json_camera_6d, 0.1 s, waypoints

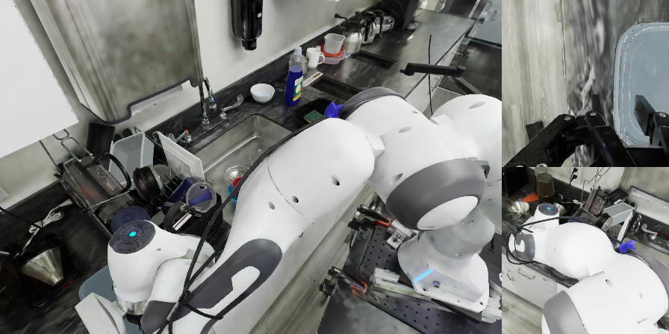R -240 384 658, -15 80 59, -70 -50 51, 34. Camera 784, 0 -69 -72
{"arm": {"position": [-0.240, 0.384, 0.658], "rotation": [-0.700, 0.335, -0.630, -0.699, -0.502, 0.509], "gripper": 0.034}}

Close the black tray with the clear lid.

{"arm": {"position": [-0.260, 0.406, 0.673], "rotation": [-0.695, 0.325, -0.641, -0.699, -0.514, 0.497], "gripper": 0.033}}
